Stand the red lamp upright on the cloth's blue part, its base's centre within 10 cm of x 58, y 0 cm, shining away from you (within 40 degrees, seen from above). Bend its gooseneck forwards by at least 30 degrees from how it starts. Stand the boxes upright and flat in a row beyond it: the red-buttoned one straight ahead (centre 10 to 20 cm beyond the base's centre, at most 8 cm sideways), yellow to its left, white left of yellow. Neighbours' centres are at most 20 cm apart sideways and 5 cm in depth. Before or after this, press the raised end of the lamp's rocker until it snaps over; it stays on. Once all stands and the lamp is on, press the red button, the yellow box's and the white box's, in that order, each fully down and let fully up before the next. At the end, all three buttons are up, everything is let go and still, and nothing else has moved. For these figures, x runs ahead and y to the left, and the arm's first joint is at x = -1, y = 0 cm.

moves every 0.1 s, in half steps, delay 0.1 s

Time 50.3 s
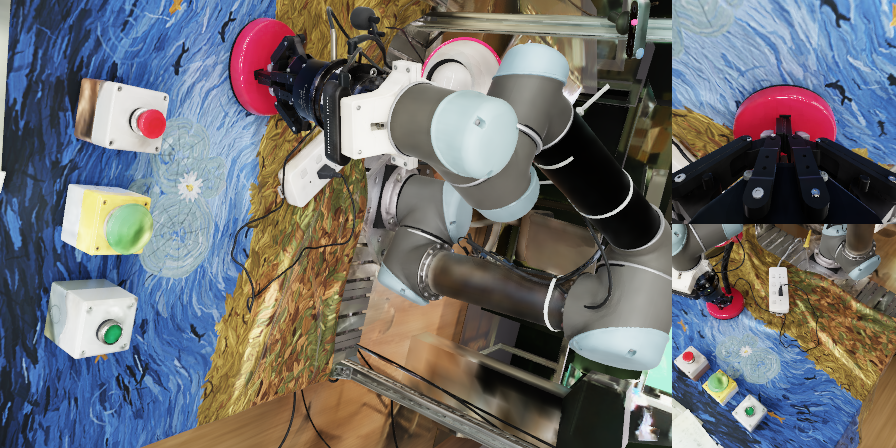C646 R647647216526597503510500400000

R500518500
R500516500
R501512498
R501510498
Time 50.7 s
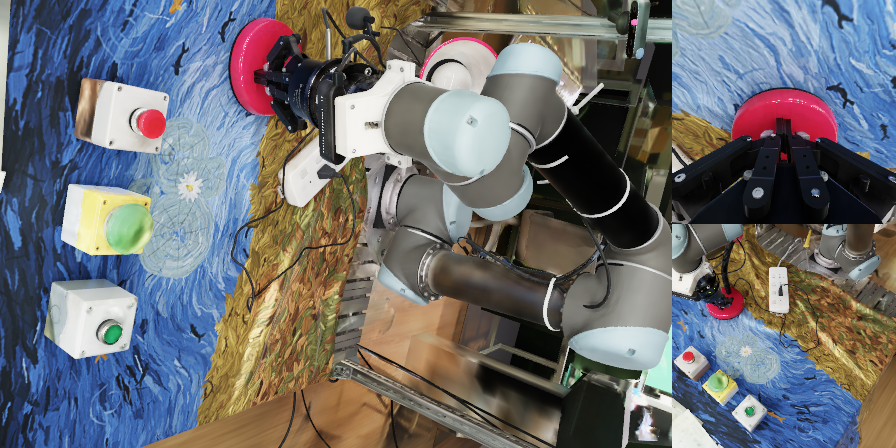C646 R647648216526597503510500400000

R501510498
R501510498
R503510497
R503510497
R503510497
R503510497
R503510497
R503510497
R503510497
R503510497
R503510497
R503500497498502499540
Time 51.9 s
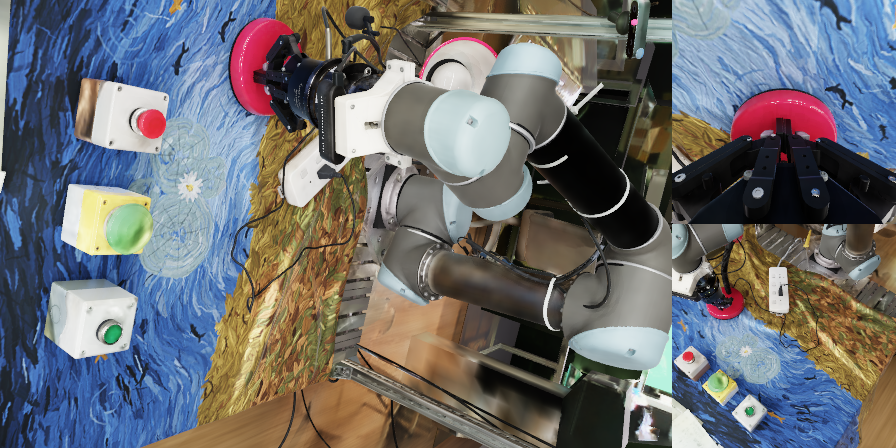C646 R647648217526597503510500400000

R503492497497502501540
R503450497498504506540
R503410497499504508540
R500354500499506515540
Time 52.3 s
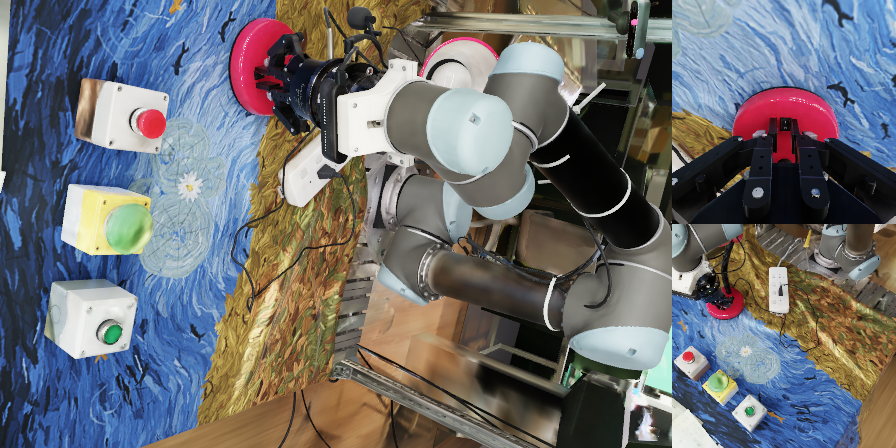C646 R647647216525597502509500400021

R502312501500508519540
R504284499499508521540
R506268500499510523540
R520262498499510527530
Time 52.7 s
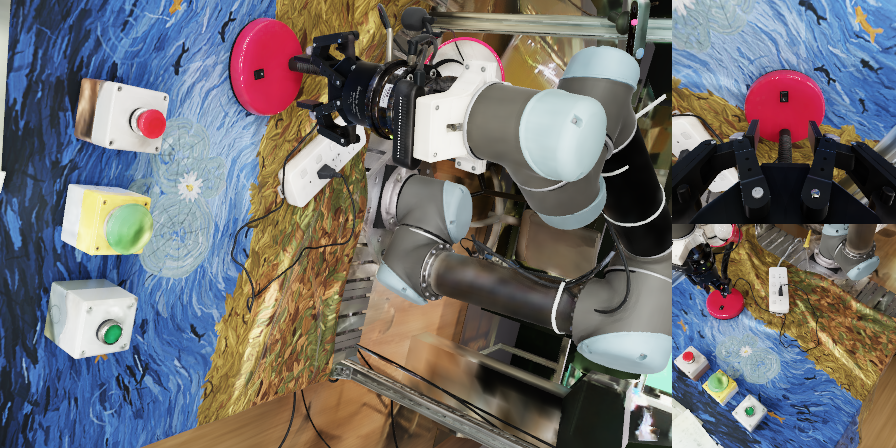C646 R647623217517598501506500400066

R532260498500512532516
R558266496500512538500
R577270496500514544500
R605284495501514549500
